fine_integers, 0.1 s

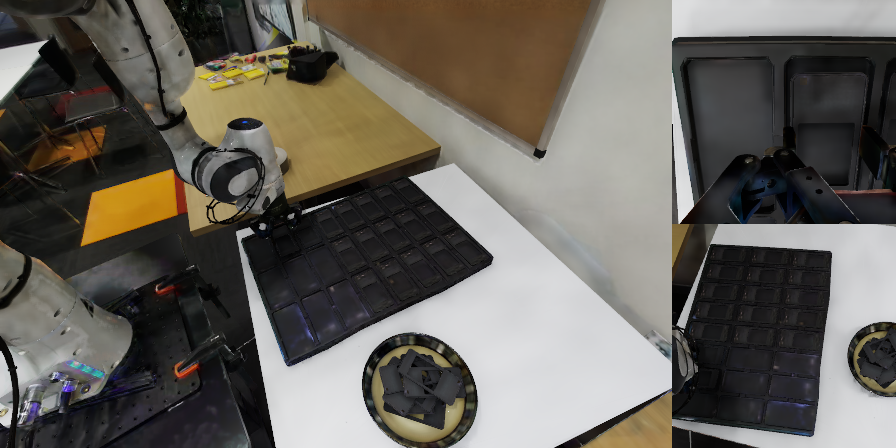R 438 123 45, 0 0 -100, 99 -11 0, 51. Camera 304 -496 696, 31 63 -71, 85 -52 -10
43844,12333,4500,-23337,-20989,58,5130

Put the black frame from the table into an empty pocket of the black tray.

43841,12330,4414,-23338,-20992,55,6352
